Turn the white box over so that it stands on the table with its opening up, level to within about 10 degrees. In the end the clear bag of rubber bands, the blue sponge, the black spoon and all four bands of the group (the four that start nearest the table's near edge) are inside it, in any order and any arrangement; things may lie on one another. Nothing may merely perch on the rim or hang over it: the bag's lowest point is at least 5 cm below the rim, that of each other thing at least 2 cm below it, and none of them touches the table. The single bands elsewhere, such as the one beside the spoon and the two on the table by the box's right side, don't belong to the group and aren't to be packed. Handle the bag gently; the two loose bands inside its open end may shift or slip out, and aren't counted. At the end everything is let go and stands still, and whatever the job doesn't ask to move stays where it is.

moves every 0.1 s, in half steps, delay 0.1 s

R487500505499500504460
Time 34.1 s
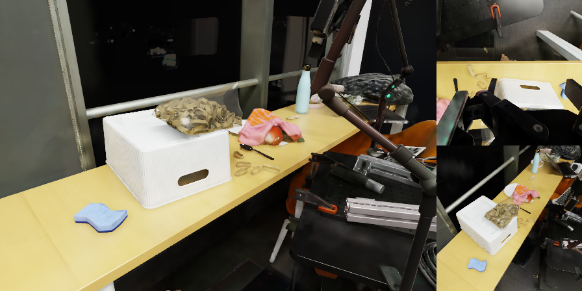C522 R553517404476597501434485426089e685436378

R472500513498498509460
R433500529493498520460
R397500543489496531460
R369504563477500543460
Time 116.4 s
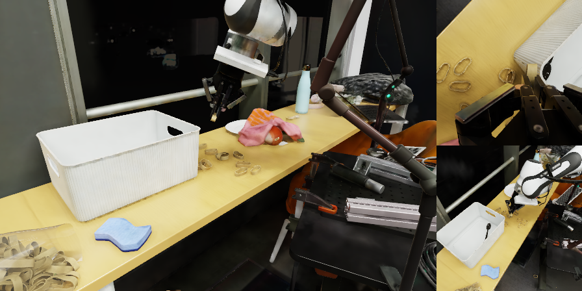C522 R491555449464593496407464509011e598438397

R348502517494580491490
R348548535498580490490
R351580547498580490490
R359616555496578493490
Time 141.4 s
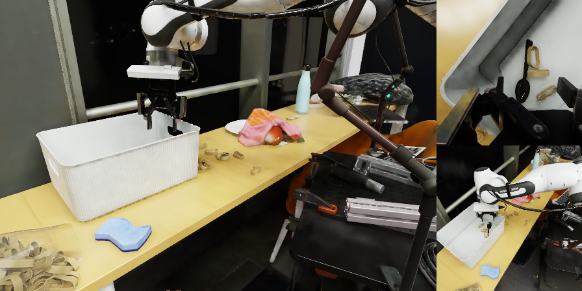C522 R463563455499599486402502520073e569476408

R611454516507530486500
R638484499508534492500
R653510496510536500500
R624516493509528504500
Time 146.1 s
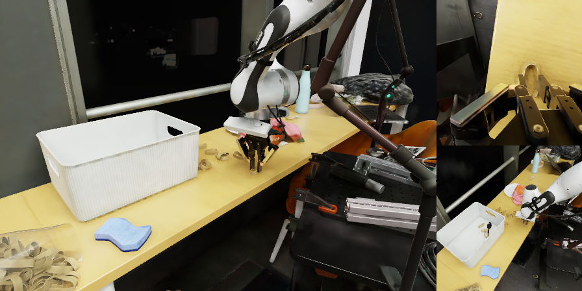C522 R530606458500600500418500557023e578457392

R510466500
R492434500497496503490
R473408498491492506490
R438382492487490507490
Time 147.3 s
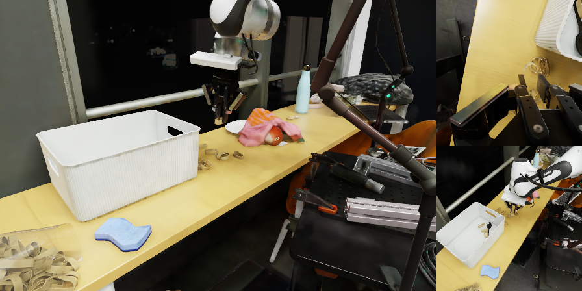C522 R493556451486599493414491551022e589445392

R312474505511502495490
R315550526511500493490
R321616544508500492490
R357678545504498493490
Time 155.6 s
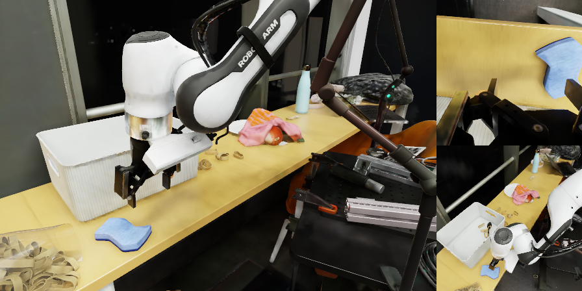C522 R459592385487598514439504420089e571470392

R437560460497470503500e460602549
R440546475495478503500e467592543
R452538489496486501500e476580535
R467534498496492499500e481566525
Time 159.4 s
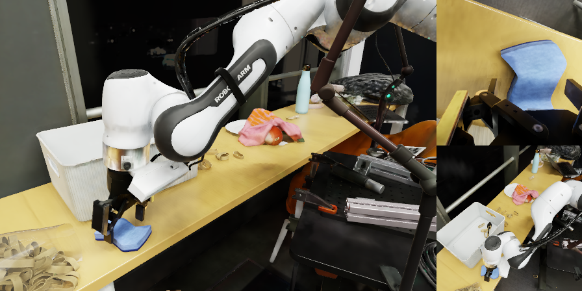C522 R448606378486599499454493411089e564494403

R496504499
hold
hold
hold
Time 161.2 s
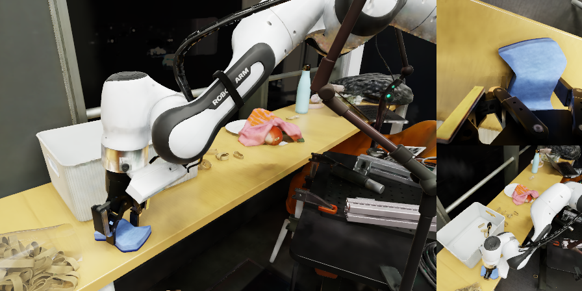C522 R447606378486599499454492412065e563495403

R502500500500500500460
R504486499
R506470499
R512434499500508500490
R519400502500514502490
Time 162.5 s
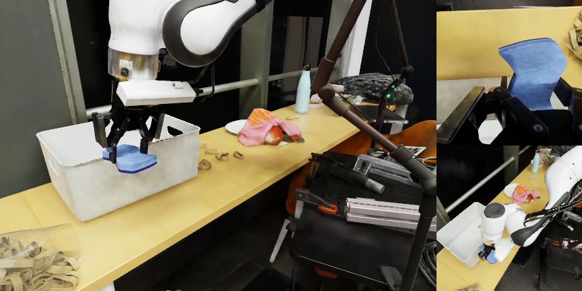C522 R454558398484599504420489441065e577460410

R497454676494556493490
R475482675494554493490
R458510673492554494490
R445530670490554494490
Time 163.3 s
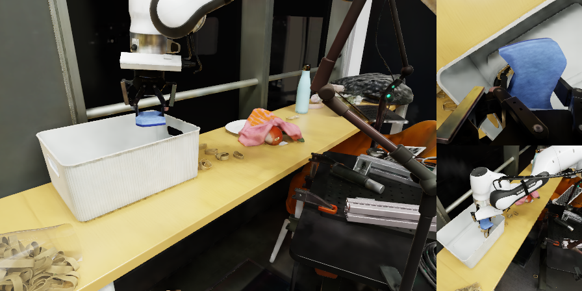C522 R453563446492600503401493487065e574471422

R507652554495546514490
R501644520497538513490
R492616502498526511490
R485590497500518510490
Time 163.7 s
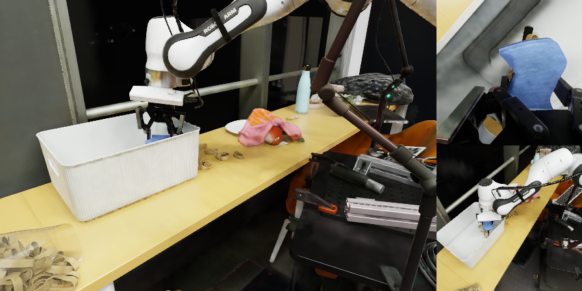C522 R455586452488599502401488506065e572478427

R484564502502512508490
R483546506503508505490
R483526508503506505490
R482512511503506505490
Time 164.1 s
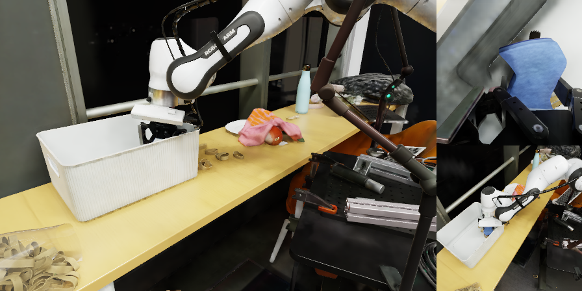C522 R455595451488599502401488508065e571482427

R480504511503506505490
R480502511503506505490
R482504511503506505490
R482504511503506505490
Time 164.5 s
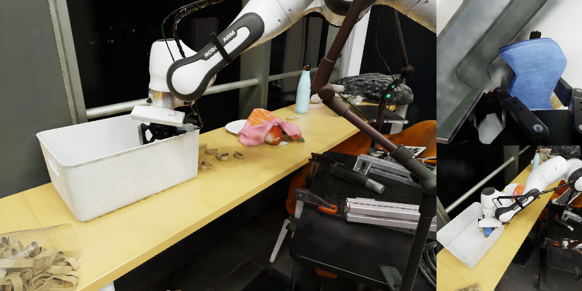C522 R455594451487599502401487509065e571483427

R484506510503504505490
R487506507
R493504504
R497502503
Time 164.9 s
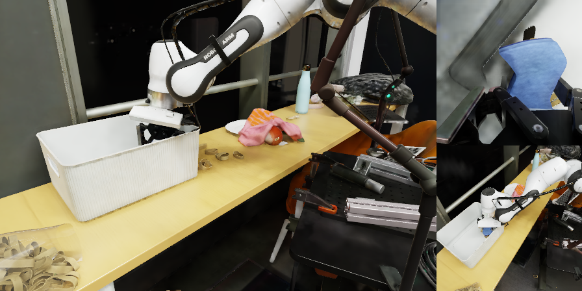C522 R453595452485599503402485511065e570484427

hold
hold
hold
hold
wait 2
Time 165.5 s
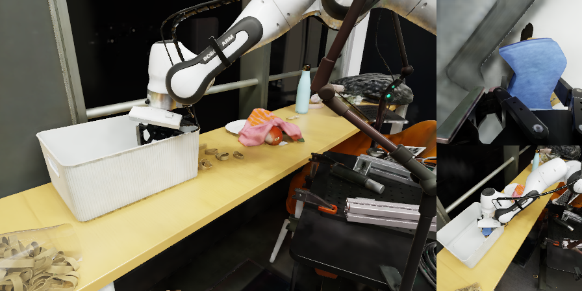C522 R453595453485599504402484511065e570485427

hold
hold
R504498499500500498514
R504496499500500498513
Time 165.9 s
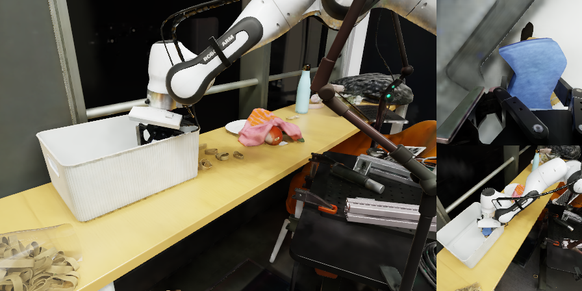C522 R453595453485599504402484511067e570485427

R506480501500500498513
R510466500500500498508
R515428501490502494500
R520392499481504488500
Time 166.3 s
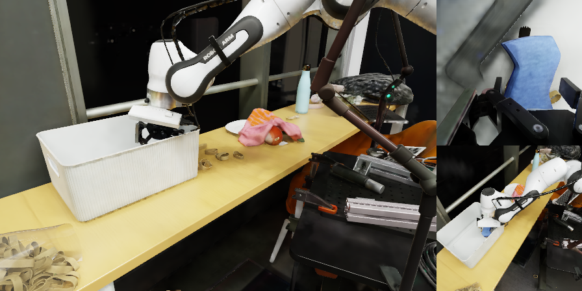C522 R452591453485599504402485511078e571483427

R510354475465510484500
R494328450453516483500
R486336400449522492500
R481360363449530500500
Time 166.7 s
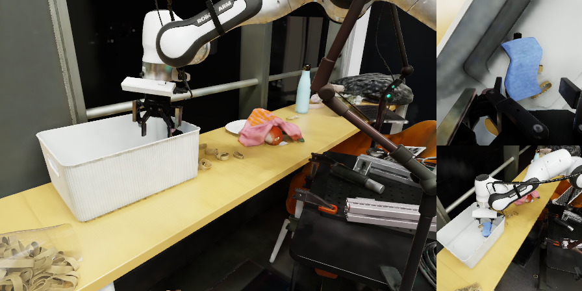C522 R451571449490599489403493521078e572479427

R494408331455538509500
R512442314460542512500
R531474307464546515500
R550492309467548518500
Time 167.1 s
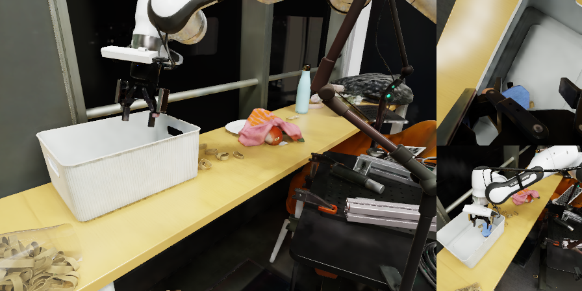C522 R444559424477593472410491543078e575471425

R563508318469548518500
R571520326470548520500
R569530335471546517500
R562540339471546517500
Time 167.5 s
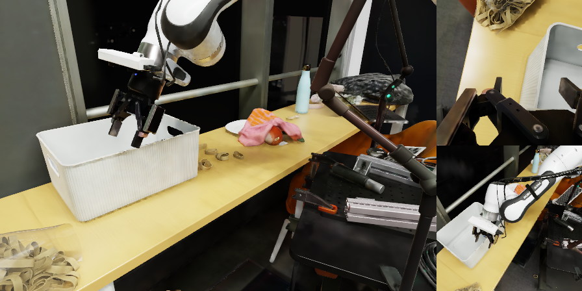C522 R446563391455582464426489567078e578461420

R549548344469542516500
R533556348467540516500
R509568358464534515500
R486578367460532514500
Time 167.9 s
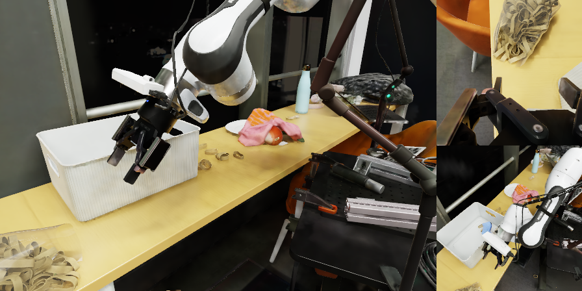C522 R450569369442572462439493579078e576465418

R465578399461526509500
R445572427463522509500
R439552461473516507500
R440534484483510506500
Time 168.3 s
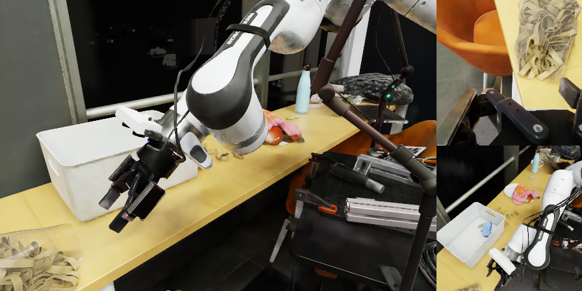C522 R447581354436564457448505585078e569481419

R456514496491506506500
R468498497497502505500
R480490493
R487488491
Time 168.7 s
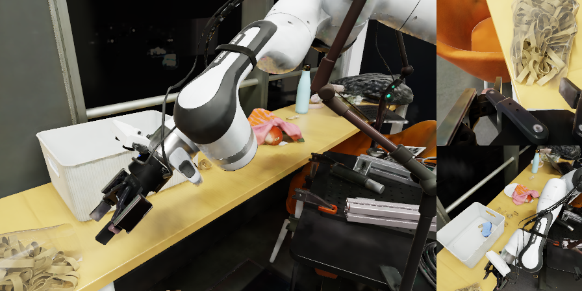C522 R443584354434561457451508587078e567489419

R493492489
R496494491
R496496493
R497498495
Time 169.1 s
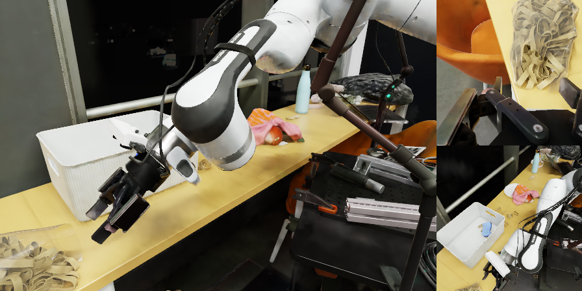C522 R442583353434561457450507586078e567489419

hold
hold
hold
hold
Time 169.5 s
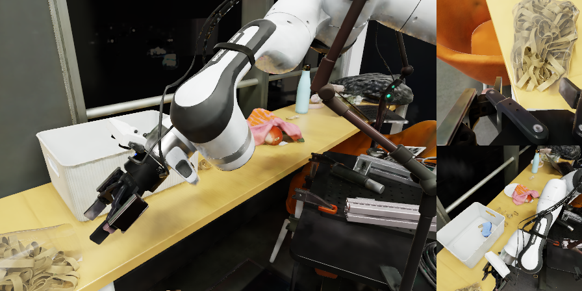C522 R442583353433561457450507586078e567489419

hold
hold
hold
R502500500500500500460
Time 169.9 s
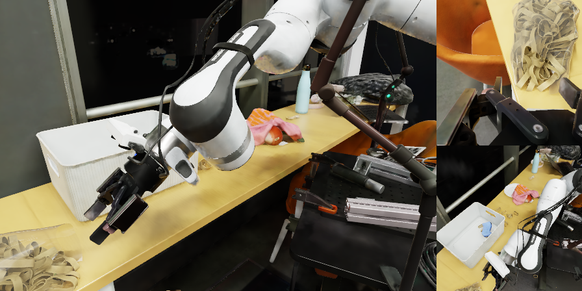C522 R442583353434561456450507586078e567490419

R502500500500500500460
R500500500500500500460
R500500502500500500461
R500500502500500500470
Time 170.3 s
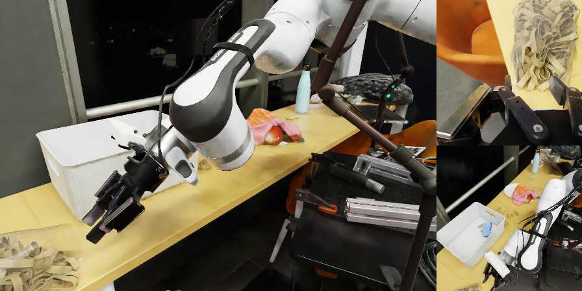C522 R442583353434561456450507586041e567490419

R500500502500500500480
R497506495500502500490
R495512487
R483522480
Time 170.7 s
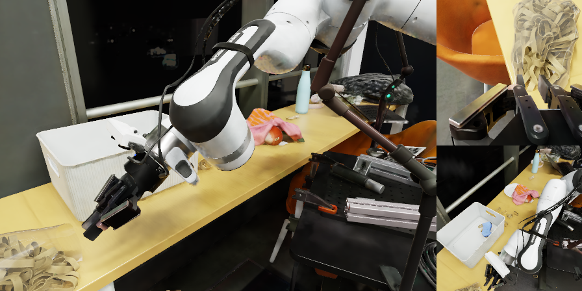C522 R442583352434561456450508586025e566490418

R473532474
R464538472
R460542471
R456540472
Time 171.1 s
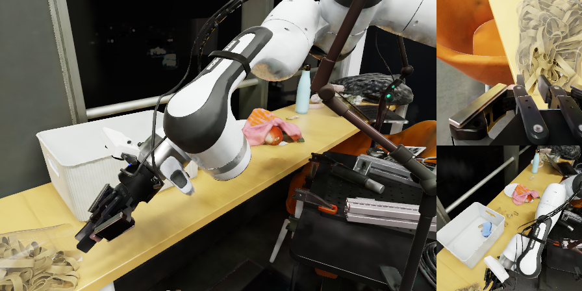C522 R439587348434561456449508586025e565494413

R455538474
R458532481
R464526486
R474516494
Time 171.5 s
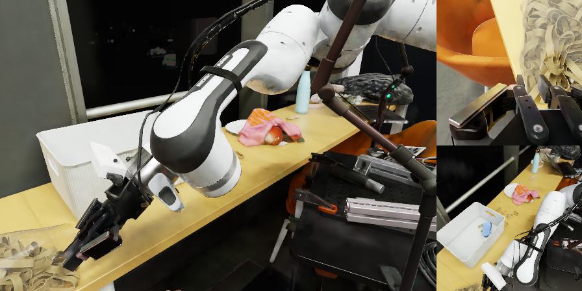C522 R435592343434561456449507586025e563500406

R482508500
R486504503
R491502504
R493504504
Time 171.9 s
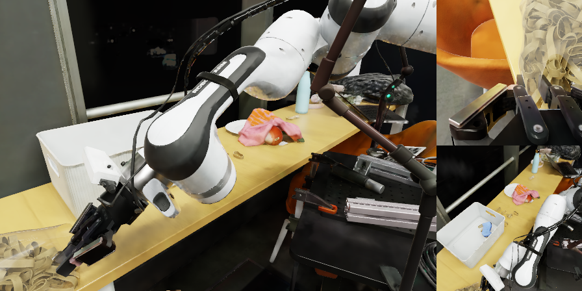C522 R433593343433560456449506586025e563502404

R497504503
R499504502
hold
hold
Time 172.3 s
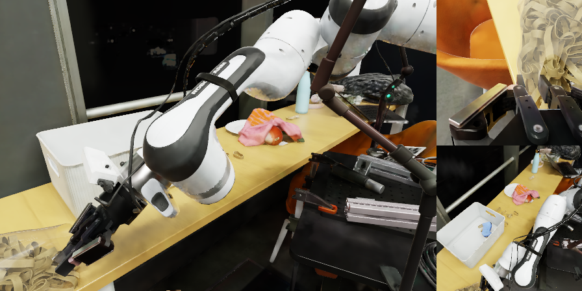C522 R432593343433561457450507587025e563502403

hold
hold
hold
R500500500500498500475
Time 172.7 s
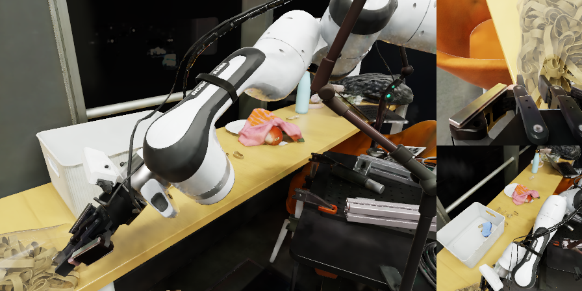C522 R432593343433561457451507587025e563502403

R500500500500498500475
R500500500500498500477
R500500500500500500487
R500500502500500502491
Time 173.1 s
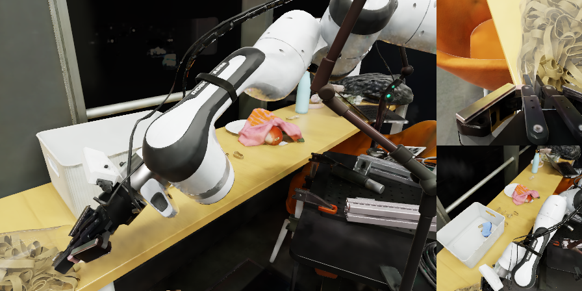C522 R432593343434561456450508586009e563502403

R500500502500500502491
R500500502500500502491
hold
hold
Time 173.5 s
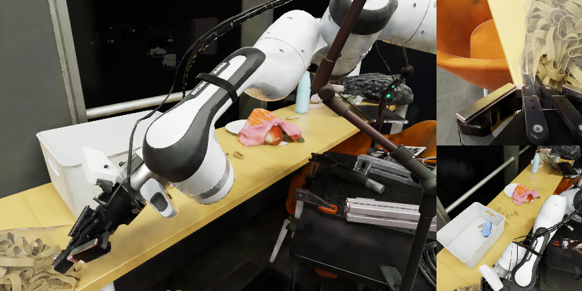C522 R432593343434561456450507586008e563502403

hold
hold
R501486504
R500470502
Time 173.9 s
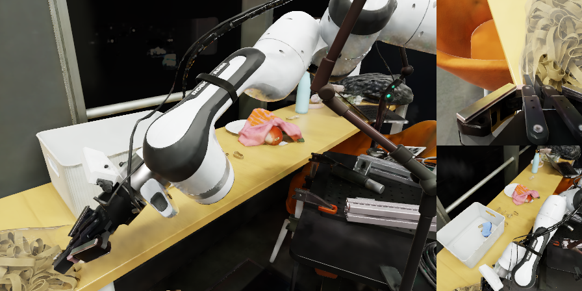C522 R432593343433560456450508586008e563502403

R500436500
R501402498504500501493
R506354507506496501494
R511318518509494502495
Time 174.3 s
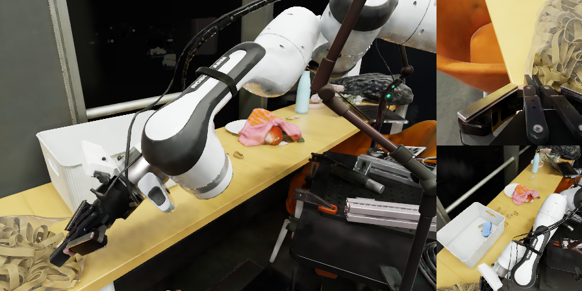C522 R430583344432559457450506586005e564494404

R524304548512492499495
R537306577514490497495
R556328612514490490495
R568350636516490488495
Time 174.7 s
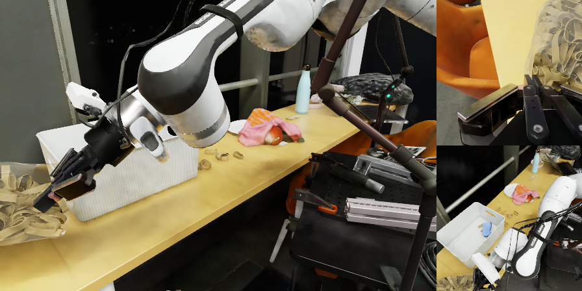C522 R429556353432559457447500585005e570476409

R580372649515490484495
R588384651514490482495
R592394650514488480495
R594398648514488480495
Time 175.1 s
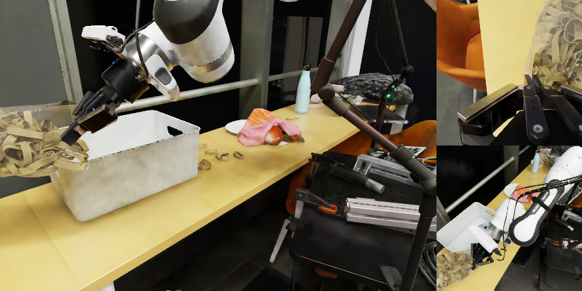C522 R436540377437565457443499582005e580459418

R594404648513488478495
R592408649514486480495
R593416652513484478495
R591424655513484478495
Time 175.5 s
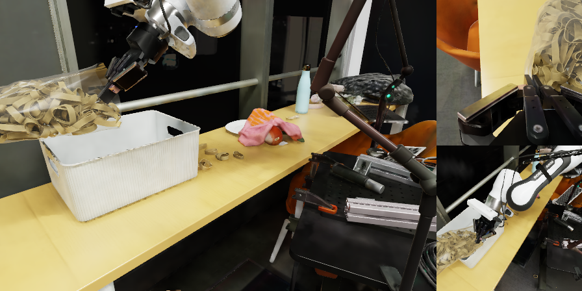C522 R444530398446572456439501579005e590449424

R588436660512482474495
R581444663508482475495
R569476664505480476495
R557508665501478477495
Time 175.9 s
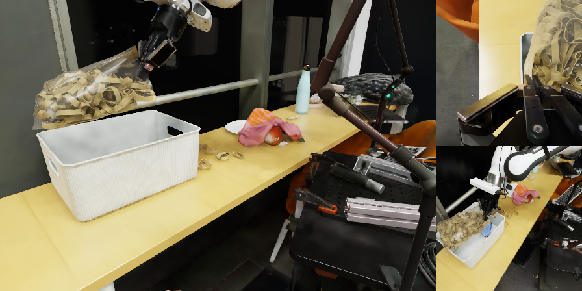C522 R457525425460581457434506575005e596446429

R528566633495476481495
R498614601490476486495
R467650551486478493495
R447666517483478498495
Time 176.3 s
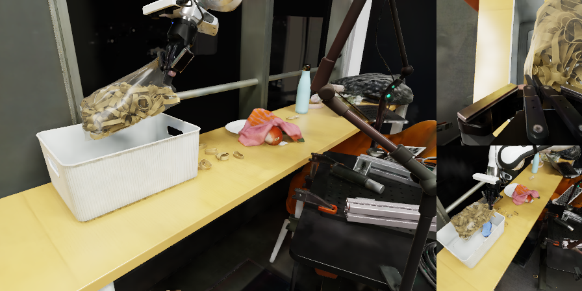C522 R464541445473585454428514568005e592456437

R436648491481480505495
R433624477480482511495
R448590482486486512495
R465564490490490511495
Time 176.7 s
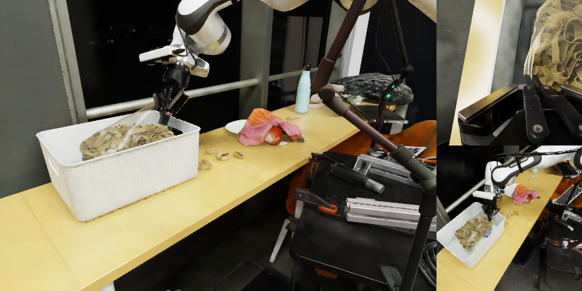C522 R459568444477580445424520562005e583474443

R474544496494494508495
R477534497498496507495
R480528495498498507495
R481530490
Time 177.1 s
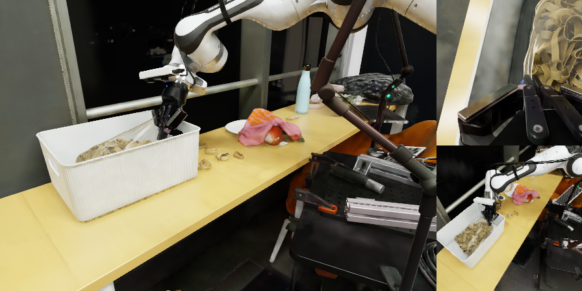C522 R457576445476579443422519560005e580483445

R485524487
R486516485
R488508484
R490504484
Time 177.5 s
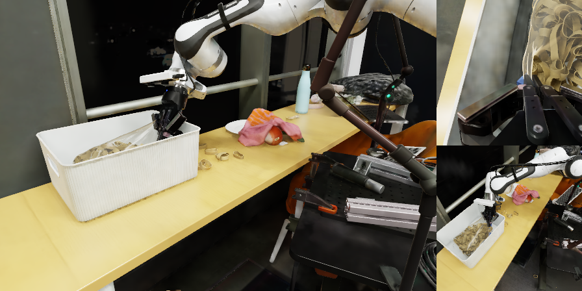C522 R457578445475578443423519560006e580485445

R490502484
R490502484
R490502486
R494500491
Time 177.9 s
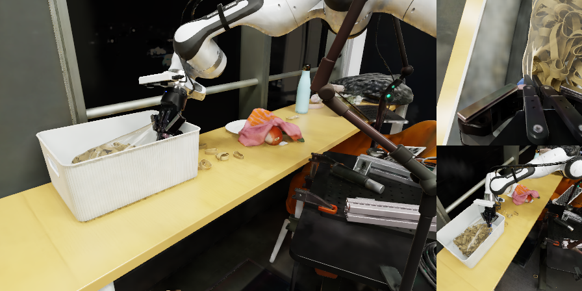C522 R456579443475578443422519559006e579485444

R496498499
R499496504
R499496506
R499496506
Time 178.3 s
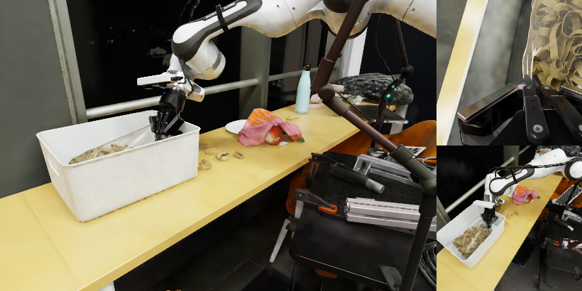C522 R455579443475578443421518559006e579486444

R499496506
R501496506
R501496504
R500496502
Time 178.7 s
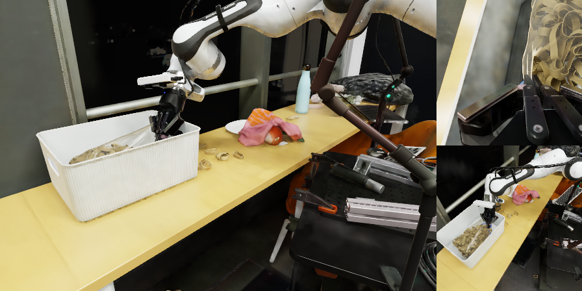C522 R455579443475578443422518559006e579486444

R500496500
R500496500
R502496500
R502496500
R501496498500500498521
R502496500500500498521
R501496498500500498520
